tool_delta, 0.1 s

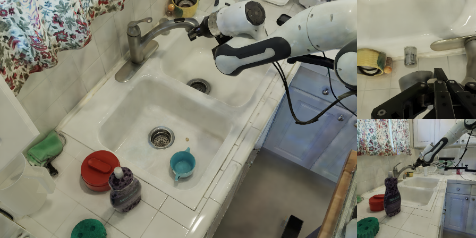R 47 838 935, -49 69 53, -74 -1 -67, 0. Camera 1007, 0 83 55, 100 0 0

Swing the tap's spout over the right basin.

R494498502500500498500
